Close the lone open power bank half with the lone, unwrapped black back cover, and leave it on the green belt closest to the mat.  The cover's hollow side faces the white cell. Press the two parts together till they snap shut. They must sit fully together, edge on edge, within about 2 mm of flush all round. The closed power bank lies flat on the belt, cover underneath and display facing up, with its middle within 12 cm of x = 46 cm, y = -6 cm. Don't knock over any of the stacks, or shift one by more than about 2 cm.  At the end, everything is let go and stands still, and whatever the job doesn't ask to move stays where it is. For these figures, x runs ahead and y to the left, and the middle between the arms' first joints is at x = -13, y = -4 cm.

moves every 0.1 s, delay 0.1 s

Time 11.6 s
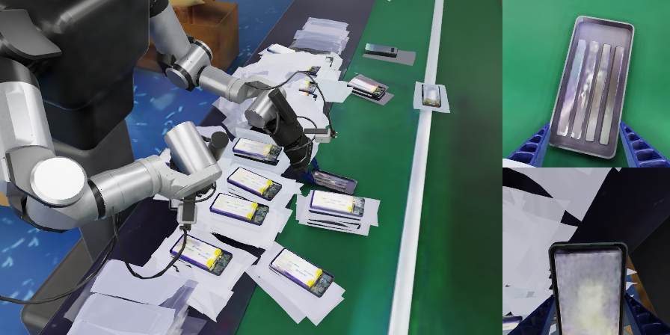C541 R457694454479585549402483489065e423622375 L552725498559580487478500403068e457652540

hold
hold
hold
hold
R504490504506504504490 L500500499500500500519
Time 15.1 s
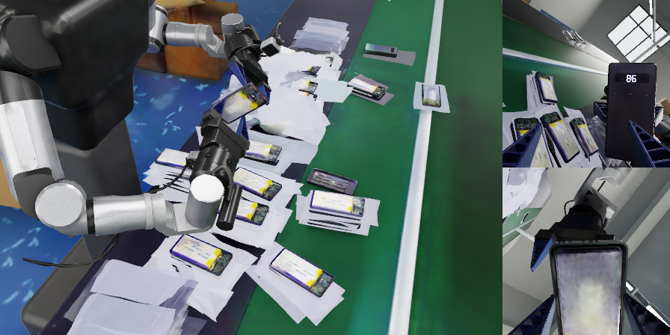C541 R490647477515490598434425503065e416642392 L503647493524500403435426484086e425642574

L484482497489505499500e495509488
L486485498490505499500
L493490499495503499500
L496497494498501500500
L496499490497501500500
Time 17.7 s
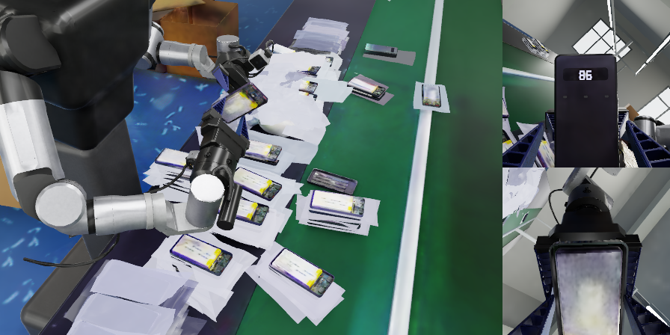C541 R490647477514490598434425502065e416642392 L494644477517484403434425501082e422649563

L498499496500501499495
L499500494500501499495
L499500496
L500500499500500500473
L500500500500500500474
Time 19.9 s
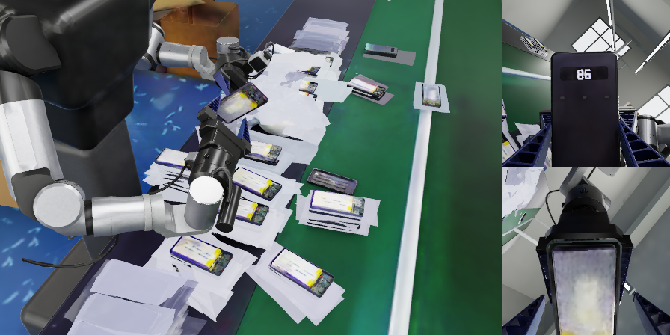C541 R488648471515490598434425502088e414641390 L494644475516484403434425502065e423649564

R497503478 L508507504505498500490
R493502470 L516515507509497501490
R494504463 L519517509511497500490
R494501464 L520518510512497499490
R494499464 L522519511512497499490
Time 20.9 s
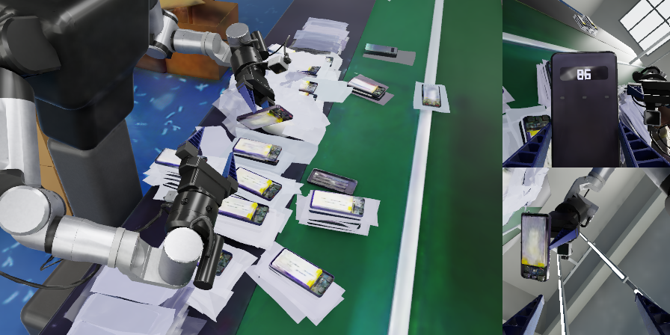C541 R481645439514490598434425502088e409635380 L512662484526520406437430467065e434644573

R498497479 L514513506509498500490
R494495472 L522520510513497500490
R496496472 L521516509511497499490
R498498479 L520518509511497500490
R498498481 L523521511514497500490
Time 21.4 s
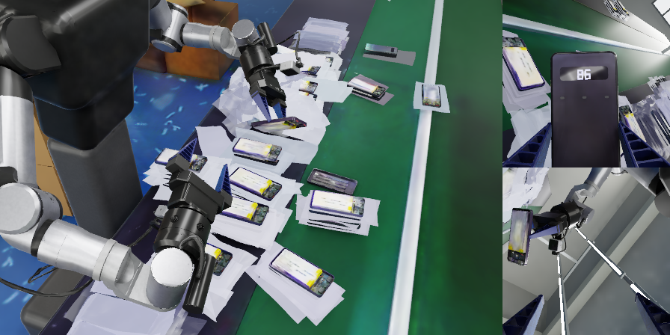C541 R479644427514490598434425502088e409631376 L522672489531540414440438450065e442640576

R498498484 L521517510512498499490
R500499491 L521516509511498499490
R501500497 L525521511513496500490
L522517510511497500490
L521517510512497500490
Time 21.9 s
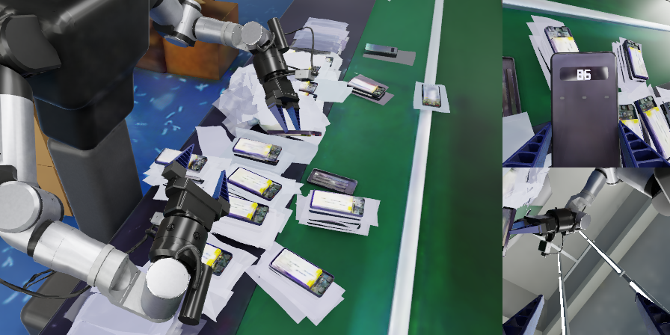C541 R478643424515490598434425503088e410630375 L533682494535558426443451434065e452637575

L525521512514497500490e520499491
Re503494496 L521516509511498499490e518500490
Re503494496 L522516509511497500490
R499503499 L524521512514497500490
L523516510512497499490
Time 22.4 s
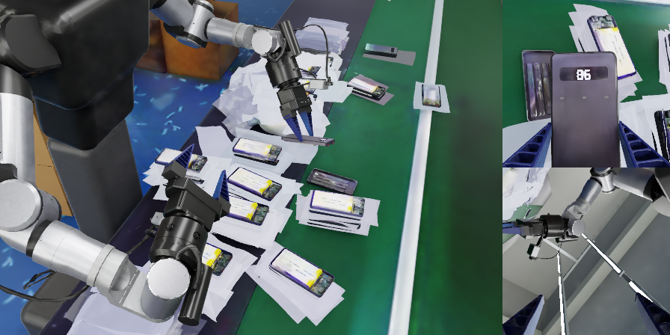C541 R478643424515491598434425503088e410629375 L545692500539573444447467421065e462636571

L522517511512497500490
L524521512513497500490
L521517509511497500490
L519518509512497501490
L520518510512497500490
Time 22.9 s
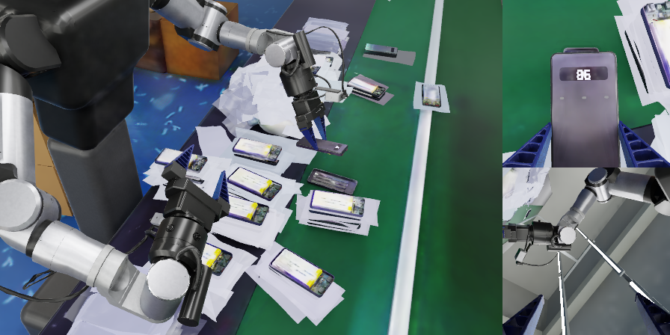C541 R478643424515490598434425503088e410629375 L554702505541583461452484414065e470635564

L517516508511497500490
Re503495497 L510510506507498500490
Re503495497 L506509503504499500490
L505512504504499500490
L505511501504499500490
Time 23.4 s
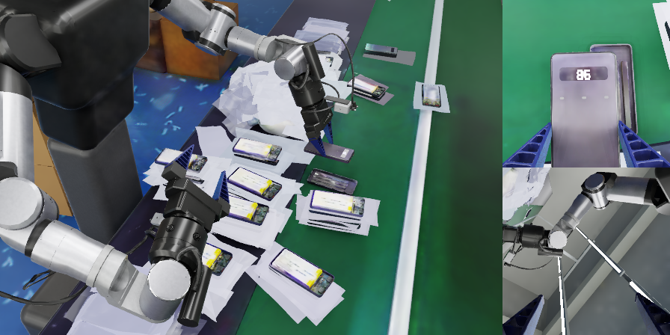C541 R478643424515491598434425503088e410628374 L559709508541587474455494411065e476635557

L505508501504499499490
L504506501
L503505502502500500490
L503505502
L503504501502500499490
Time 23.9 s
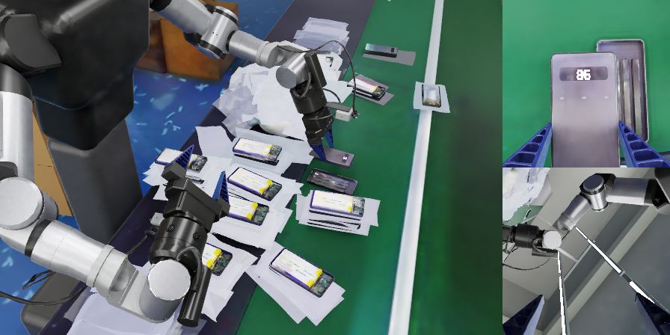C541 R478643424515490598434425503088e410628374 L560713508542588477456497410065e477635554

L503505502503500499490
L503503501
L503500501
L503499501
L502499500
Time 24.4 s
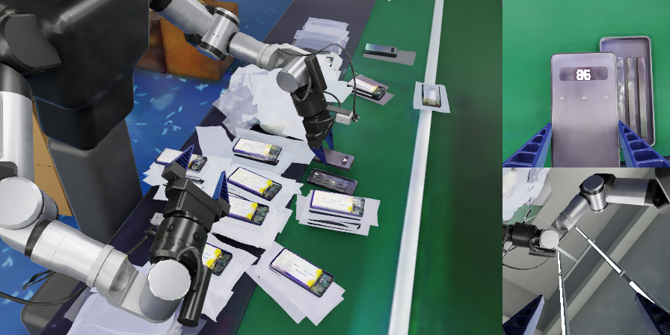C541 R478643424515490598434425503088e410627374 L561714508542588479456500410065e477636552

L502499500
L502499500
hold
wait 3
L500500497
L500500493
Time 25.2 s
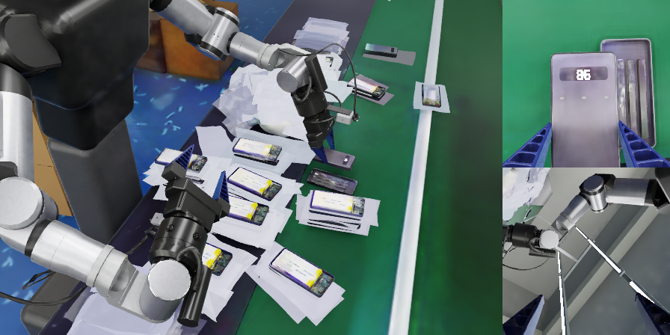C541 R478643424515490598434425503088e410627374 L561714507542588479456500410065e478636551

L500500490
L500500490
L499500492
L499501492
L499501491
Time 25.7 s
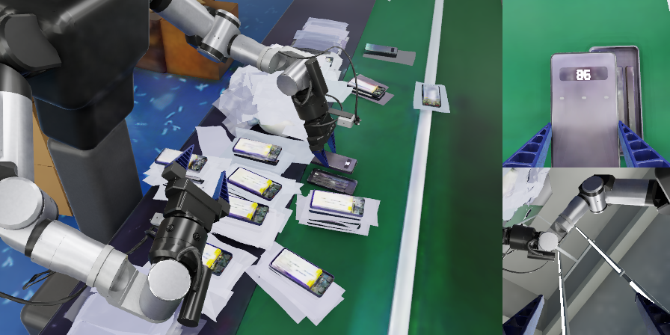C541 R478643424515490598434425503088e410627374 L561714503543588479456500410065e478636548

L499501490
L500501491
L500502492
L499502492
L499503492
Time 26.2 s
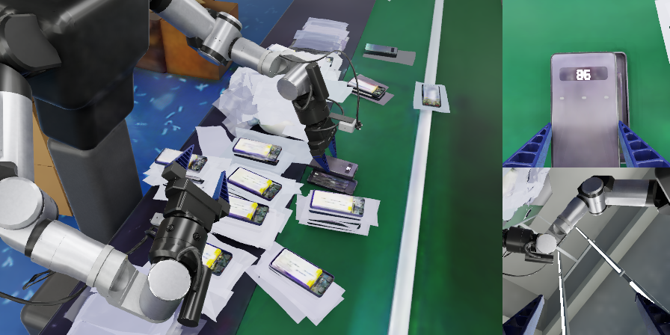C541 R478643424515490598434425503088e410627374 L561715498542588479456500410065e479636545

L500503491
L500503491
L500502492
L500504494
L500506494
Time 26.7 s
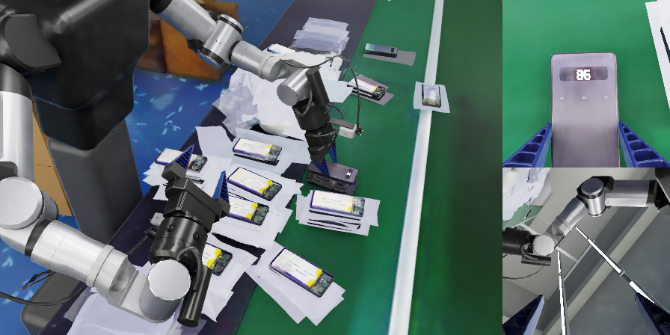C541 R478643424515490598434425503088e410627374 L561717494542588479456500410065e480636541

L500508494
L500505496
L500505499
L500506501
L499506500
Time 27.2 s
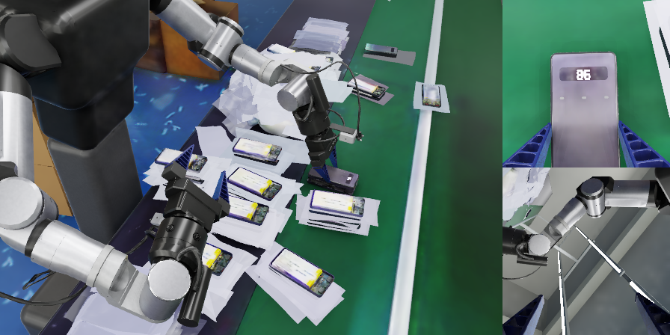C541 R478643424515490598434425503088e410627374 L561720493542588479456500410065e480637539

L500505500
L500504500
L500504500
L499503499
L499502499
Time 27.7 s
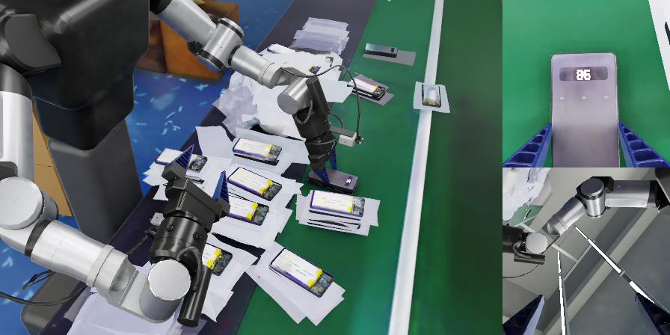C541 R478643424515490598434425503088e410627374 L561721493542588480456500410065e480637538

hold
L499502500
L499502500
L499502500
L499503500
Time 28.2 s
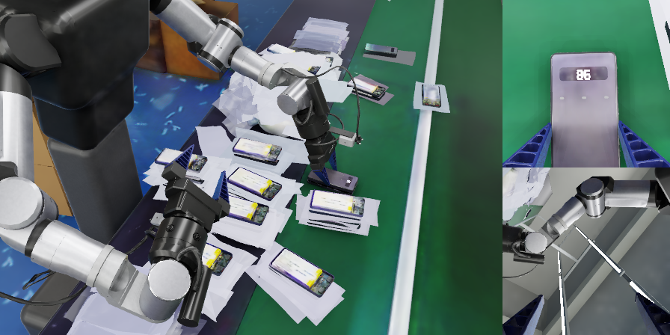C541 R478643424515490598434425503088e410627374 L561722493543588479456500410065e480637538

L499503500
L499503500
L498503500
L498503500
L498503500
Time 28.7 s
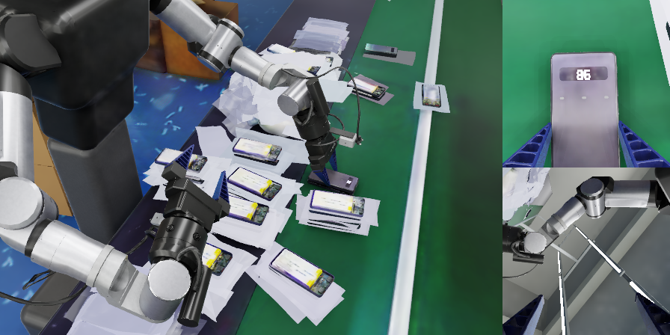C541 R478643424515490598434425503088e410627374 L562722493543588479456500410065e480637537

L498504500
L497504500
L500500500
L500500500
hold
hold
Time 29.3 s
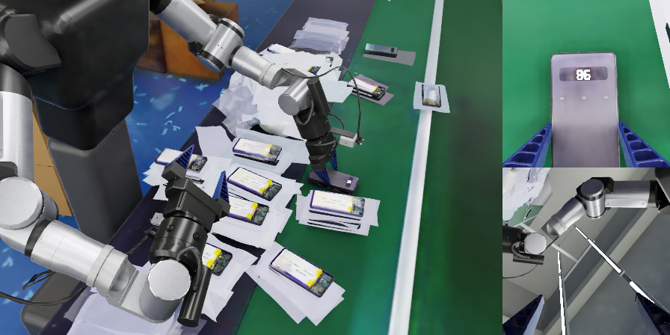C541 R478643424515490598434425503088e410627374 L562722493542588479456500410065e480637537

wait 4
L500501501
hold
L500502500
hold
hold
hold
L499502500
L499502500
L499502500
L499502500
L499503500
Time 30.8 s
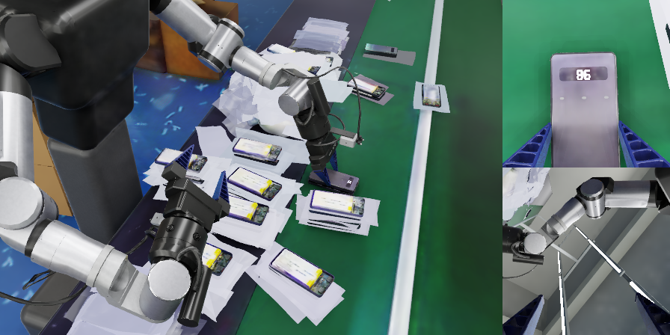C541 R478643424515490598434425503088e410627374 L562722493542588479456500410065e480637537

L499503500
hold
hold
L499502501
L499503500
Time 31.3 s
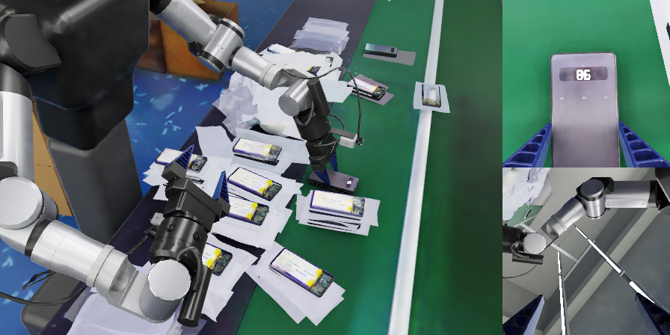C541 R478643424515490598434425503088e410627374 L562722493543588479456500410065e480637536

L499502500
L499503500
L499503500
L499503500
hold
